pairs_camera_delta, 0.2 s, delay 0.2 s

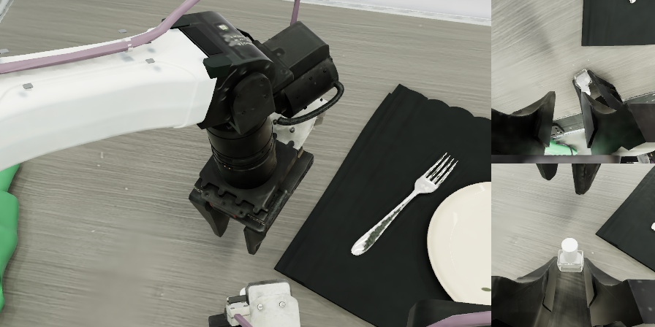R 2 169 739, -14 -68 72, 99 -11 9, 32. L -4 68 705, 13 48 87, 85 40 -35, 34. Camera 717, 0 -59 -81

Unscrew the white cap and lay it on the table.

R: position x=+9 y=+5 z=-1 rotation rx=+0.2 ry=+1.0 rz=+0.7 grip=-31 | L: position x=+19 y=+23 z=-6 rotation rx=-6.3 ry=-2.8 rz=+9.3 grip=+1
